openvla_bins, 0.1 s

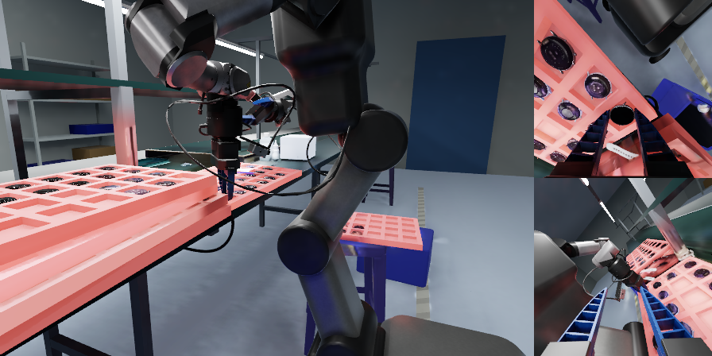R -56 -211 1034, -38 19 -91, -69 60 41, 59. L -108 41 854, -1 97 24, 40 22 -89, 44. Camera 245, 0 -98 -21

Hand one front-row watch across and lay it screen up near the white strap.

128 128 128 128 128 128 150 128 129 128 128 128 128 80
